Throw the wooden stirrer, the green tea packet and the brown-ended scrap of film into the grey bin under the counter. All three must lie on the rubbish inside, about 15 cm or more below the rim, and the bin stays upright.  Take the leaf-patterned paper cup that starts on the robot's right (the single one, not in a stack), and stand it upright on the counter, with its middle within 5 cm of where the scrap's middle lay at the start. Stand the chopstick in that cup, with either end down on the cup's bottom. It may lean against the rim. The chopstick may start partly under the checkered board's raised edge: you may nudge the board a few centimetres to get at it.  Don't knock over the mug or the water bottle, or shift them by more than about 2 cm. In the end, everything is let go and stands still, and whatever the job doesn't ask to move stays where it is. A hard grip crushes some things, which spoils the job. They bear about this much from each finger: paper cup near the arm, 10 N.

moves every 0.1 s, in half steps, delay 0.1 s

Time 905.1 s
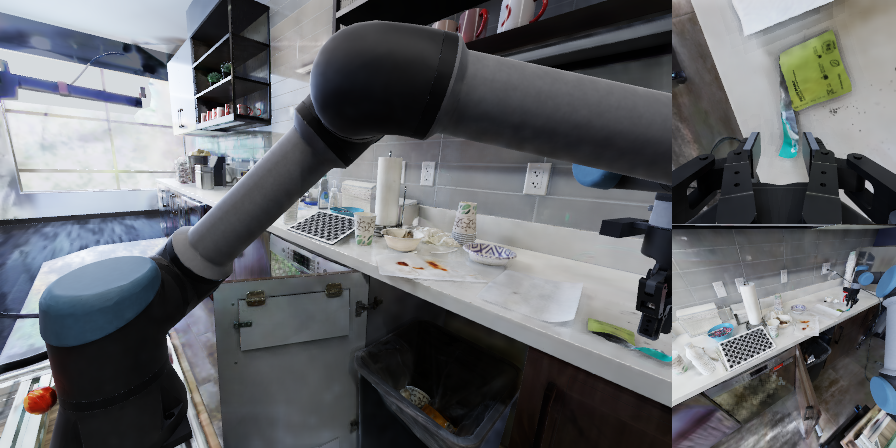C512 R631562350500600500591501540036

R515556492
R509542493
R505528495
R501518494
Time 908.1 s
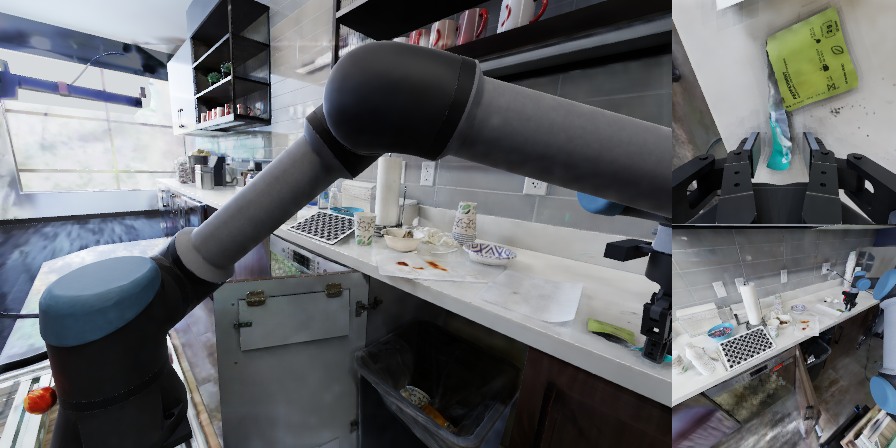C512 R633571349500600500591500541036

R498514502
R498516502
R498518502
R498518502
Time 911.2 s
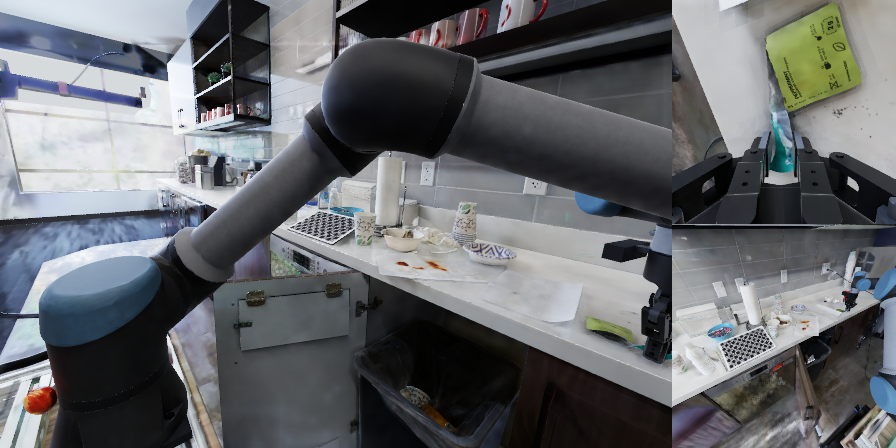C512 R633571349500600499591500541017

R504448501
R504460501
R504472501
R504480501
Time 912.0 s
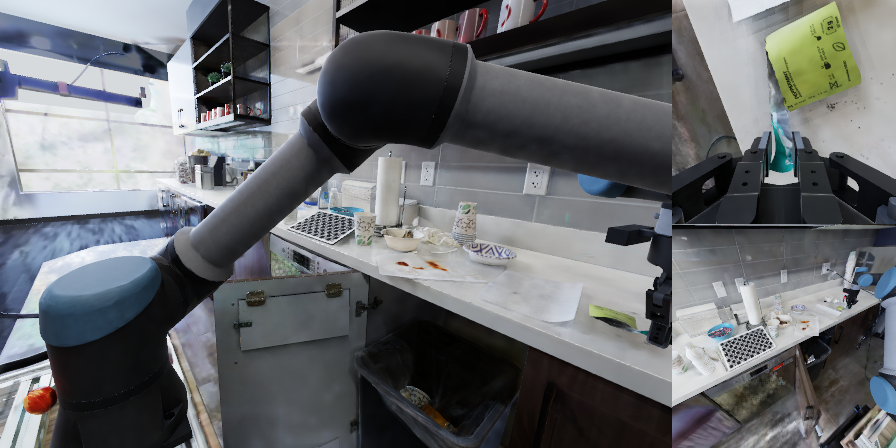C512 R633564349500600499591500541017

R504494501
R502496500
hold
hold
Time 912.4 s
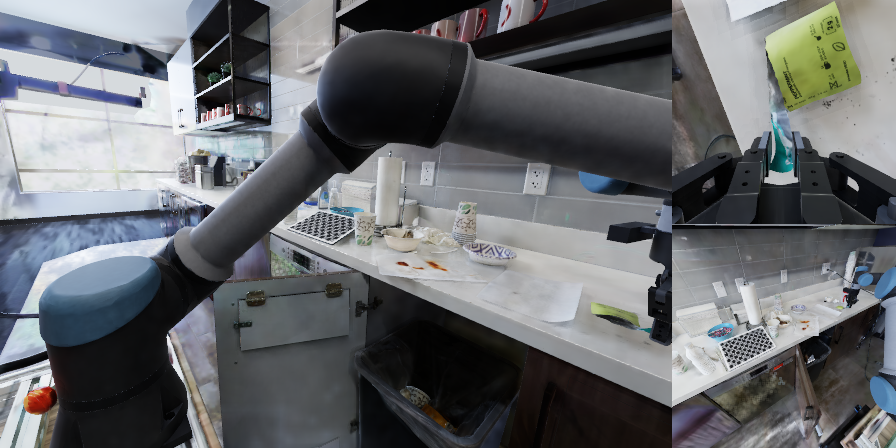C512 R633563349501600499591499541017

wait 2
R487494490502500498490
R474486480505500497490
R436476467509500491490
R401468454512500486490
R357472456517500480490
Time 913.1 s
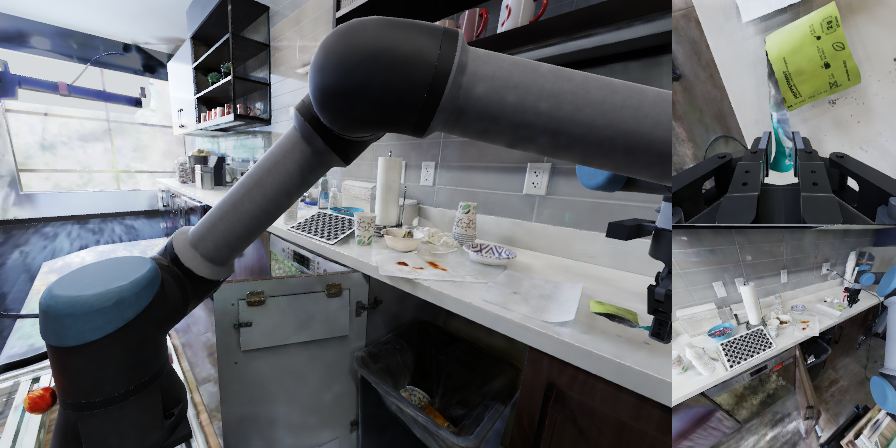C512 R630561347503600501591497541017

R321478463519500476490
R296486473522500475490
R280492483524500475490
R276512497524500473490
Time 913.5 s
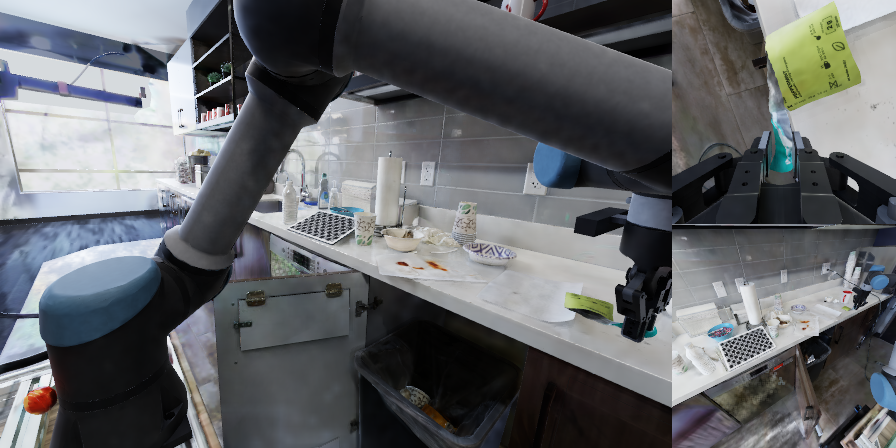C512 R611557343512599509591486540017

R275528507526500471490
R296568530527500469490
R317602551527500467490
R355638572527500467490
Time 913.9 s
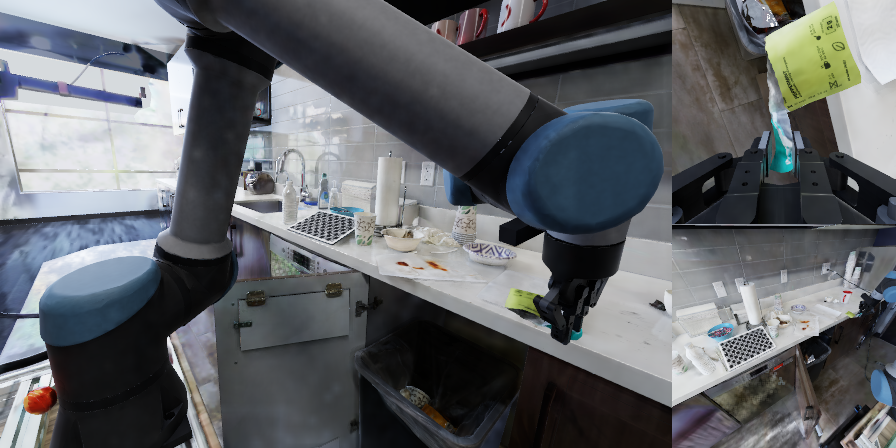C512 R586560343523595519588471538017

R387662587527500469490
R409676598524498471490
R423686602524498473490
R430692607524500473490
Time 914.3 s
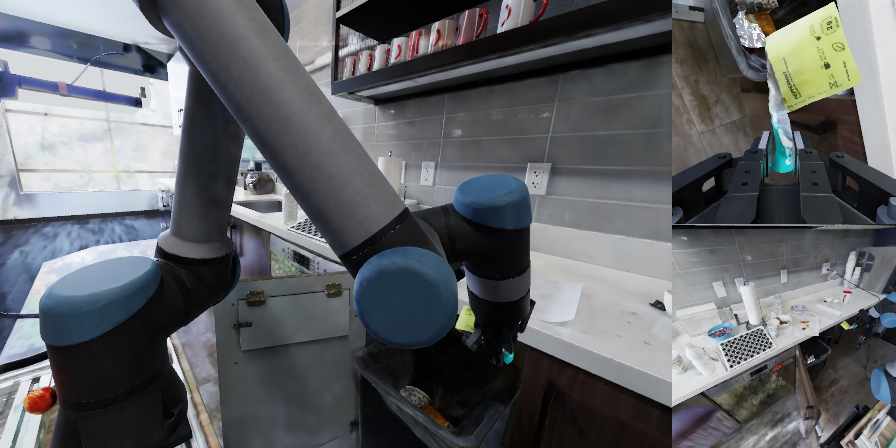C512 R570581354538588530582453533017

R432694612524500473490
R438688623524500475490
R443682633524500475490
R453670651519498482490
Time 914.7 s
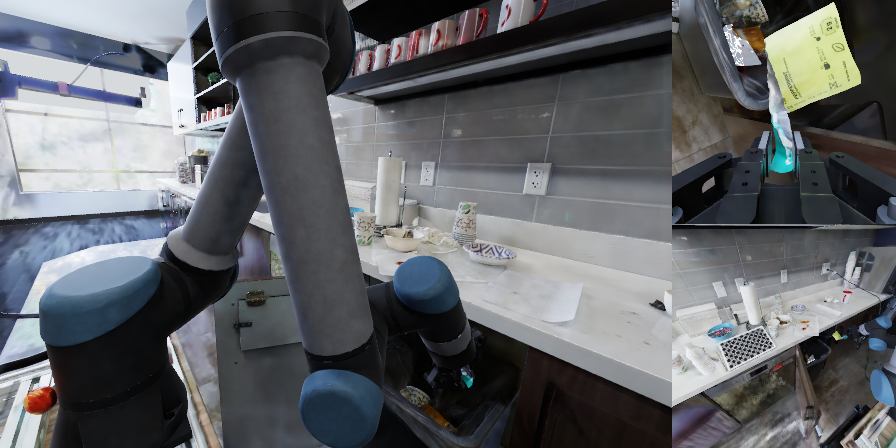C512 R565601366546580537576442529017

R461660664514498488490
R473644678509500495490
R483634690
R491622693
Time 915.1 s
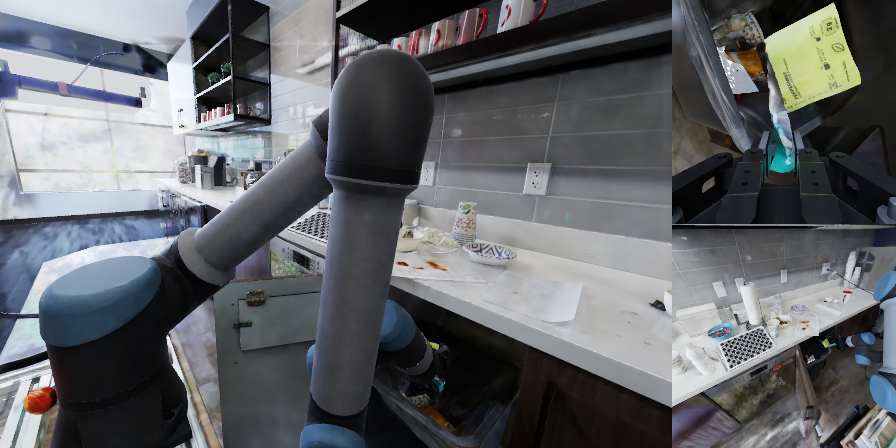C512 R561619385551575542572436526017

R495616693
R498602675
R498590659
R497572625
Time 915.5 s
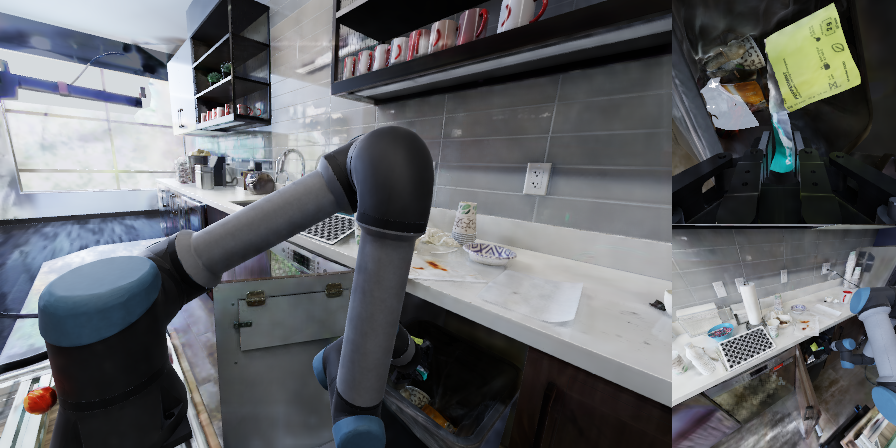C512 R561632408551574543572436525017

R497558596
R495542562
R495530538
R495520520498500502523
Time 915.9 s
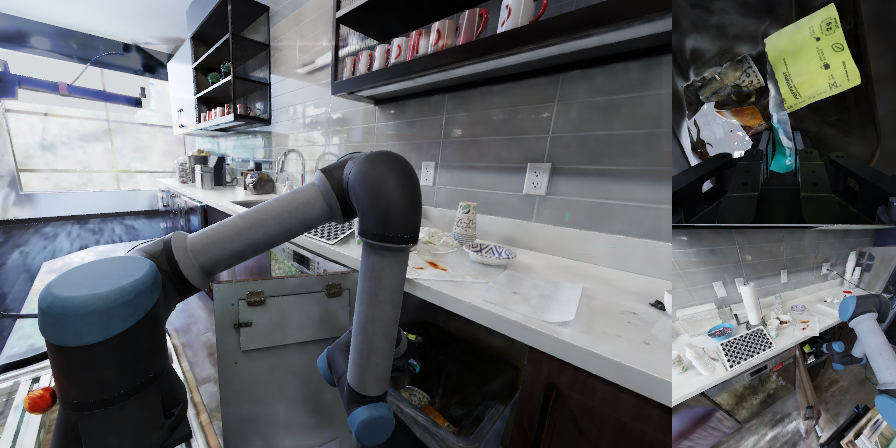C512 R562639422552574543572435525017

R495516507498500502523
R496512501498500502523
R494512499500500502523
R494510499500500502518
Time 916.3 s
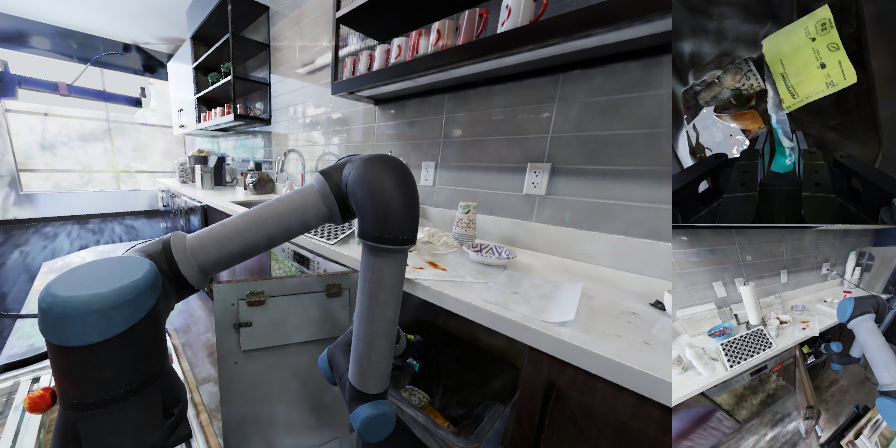C512 R562640423552574543572436525029

R496508499
R498504500
hold
hold
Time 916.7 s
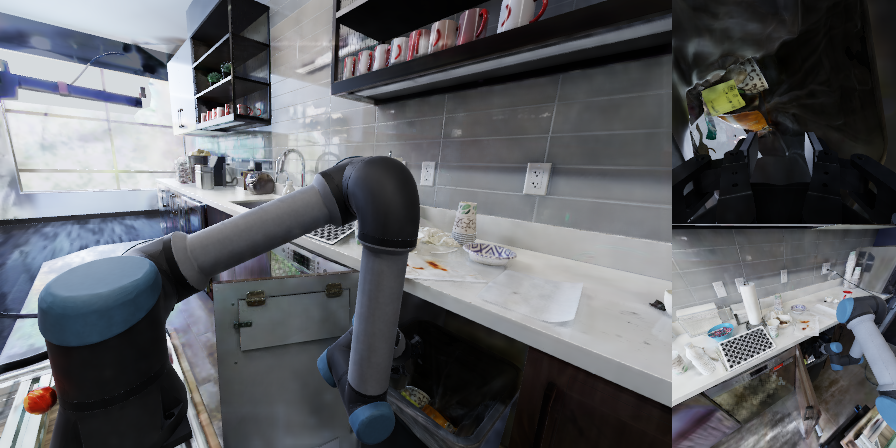C512 R561641423551575543573436525040

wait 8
R491484491
R482472483
R460440466
R440412449
R418380438
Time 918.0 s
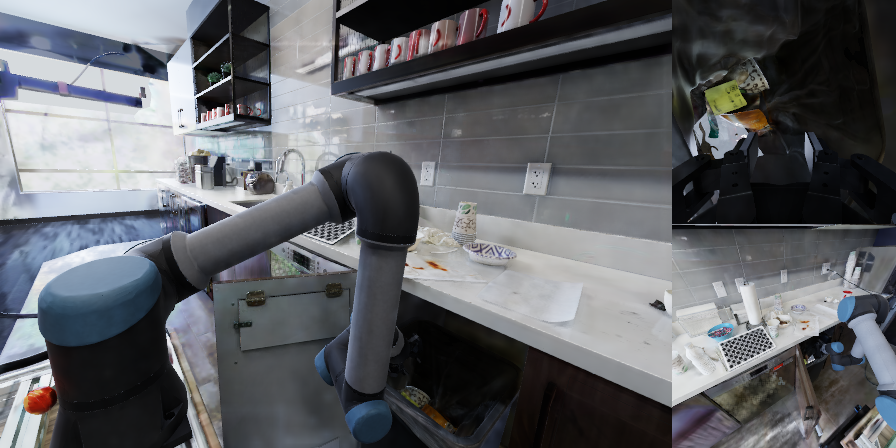C512 R558637420551575543573436525040

R401356432
R384340451502502500474
R373332472506506503474
R367332512509512507474
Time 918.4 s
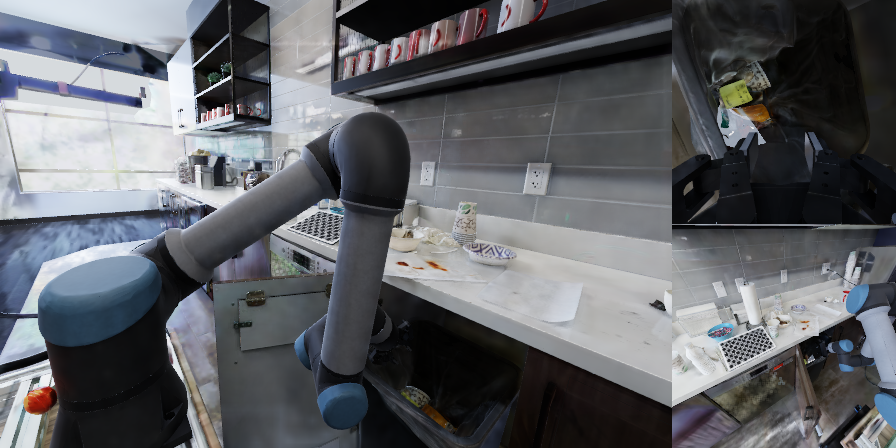C512 R548622414551575543573436525040

R364336546513518510490
R364344578516522512486
R365352598516524514500
R365356610518524515500
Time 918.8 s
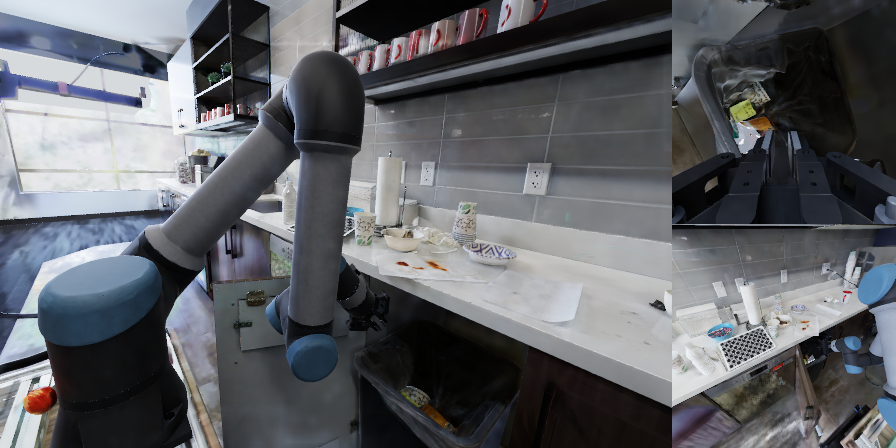C512 R531600420551574543577438515014

R367358617518526515500
R366360621518526515500
R368360621518526515500
R367362625518526515500
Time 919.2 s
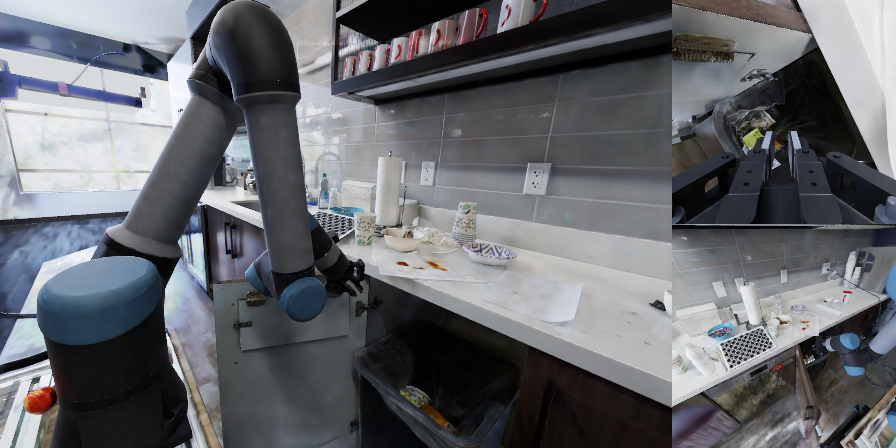C512 R515583434551575543582443502014

R369362629518526515500
R369372639518526515500
R370380647518526515500
R373396658520526515500
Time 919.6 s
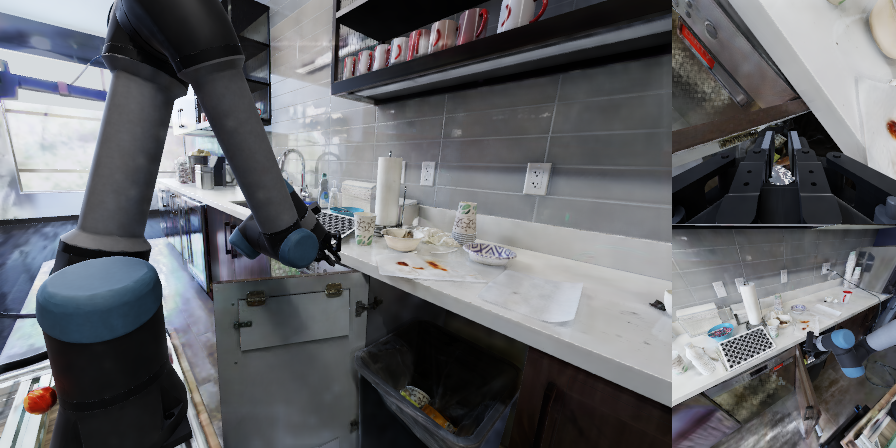C512 R500568450551575543585449489014

R375408668520526515500
R380426679520526515500
R383440686520526515500
R388458692518526515500
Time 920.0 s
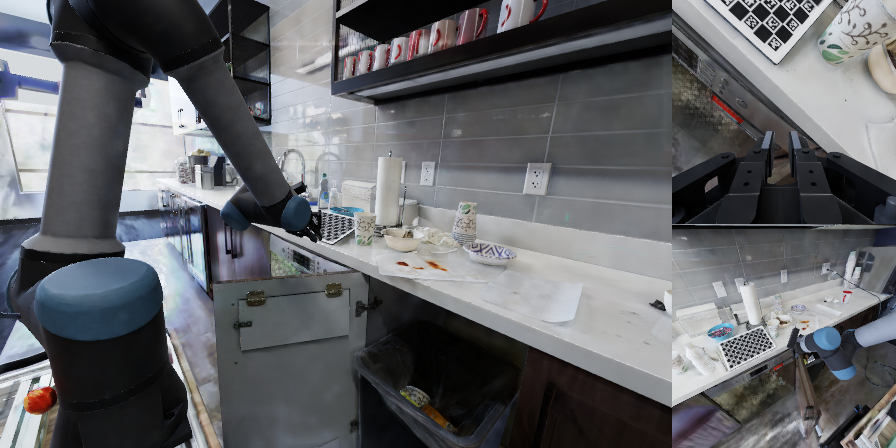C512 R487558468551574544586455477014

R391472699518526515500
R393484701518524515500
R395490703518524515500
R395494703518524515500
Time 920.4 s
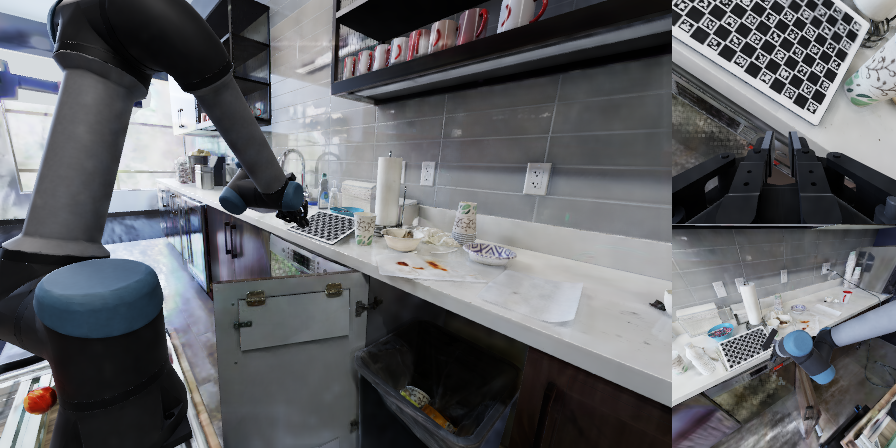C512 R473553494551574544585464463014

R397496704518524515500
R397496704518526515500
R397496704516526514500
R406506695516524514500
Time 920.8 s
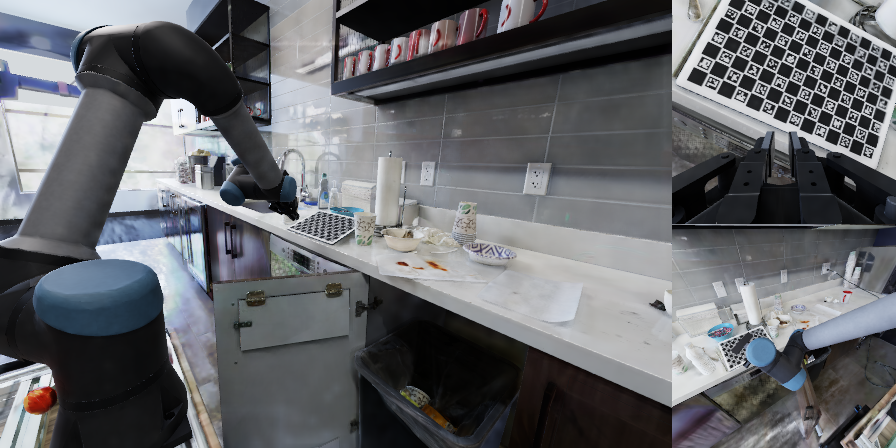C512 R463552516551574545583471453014

R415514686516524512500
R435530664514520512500
R451544647513518510500
R468548615509514509500
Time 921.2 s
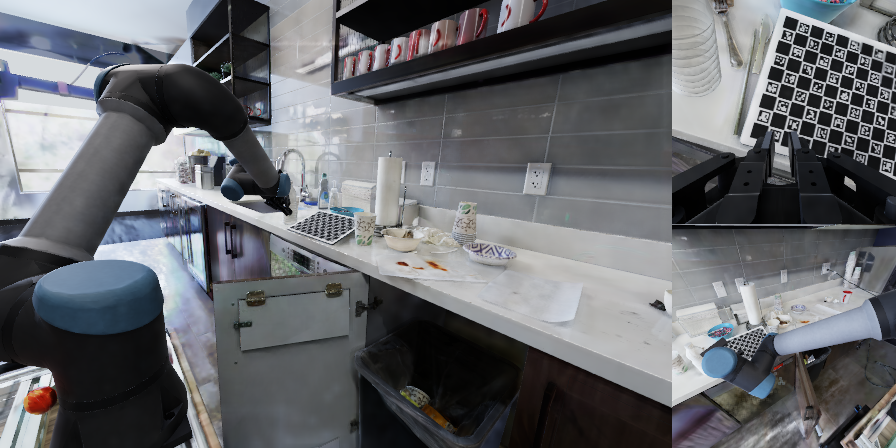C512 R453553539551574545579480443014

R482548588507512507500
R490538557505508505500
R493528535502504502500
R495518520
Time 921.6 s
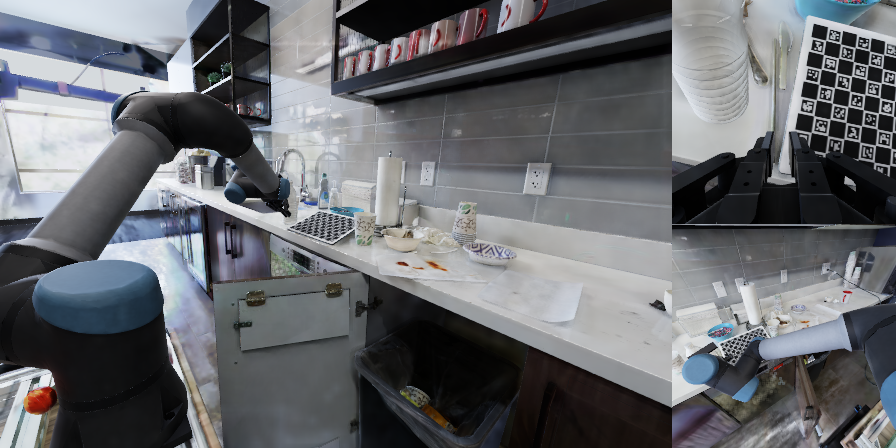C512 R450557550551574545577484438014

R497512510
R497510504
R498508502
R498508502
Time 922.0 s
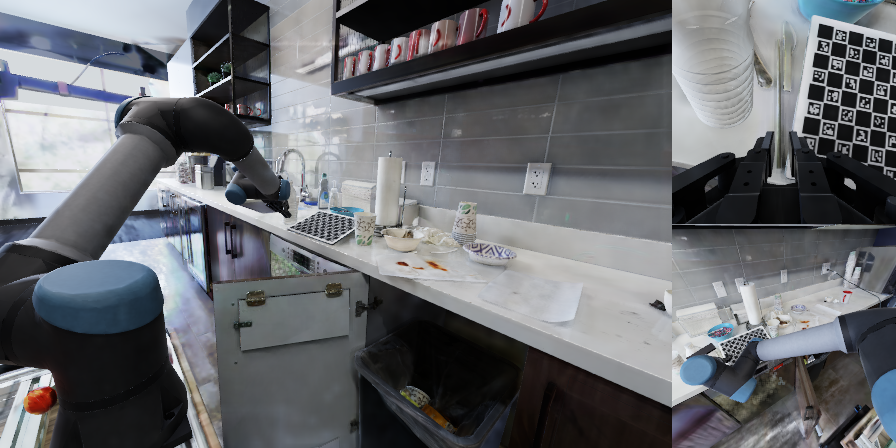C512 R450559552551574545577485438014

R498506500
R498504500
hold
hold
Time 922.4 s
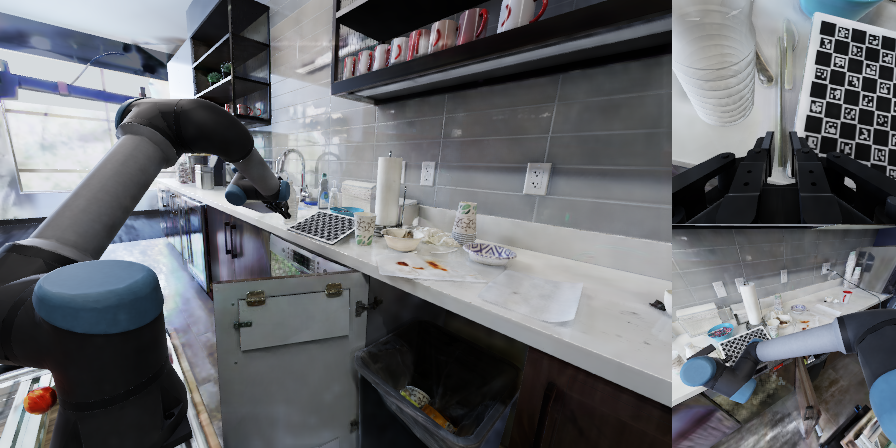C512 R450559552551574544577484438014

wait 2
R501506510501500506500
R501514520501500510500
R506524527501500510500
R512532532499500510500
R517532525499500506500
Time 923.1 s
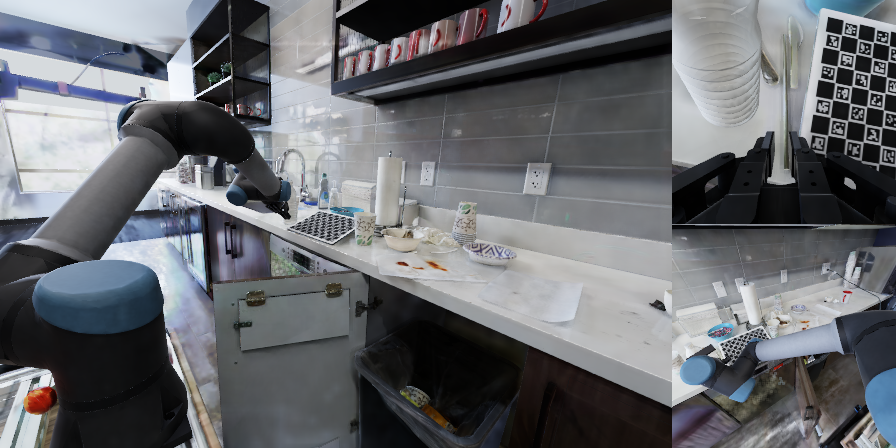C512 R449561554549575545577487438014

R522528517
R523520505
R527512496
R525506491
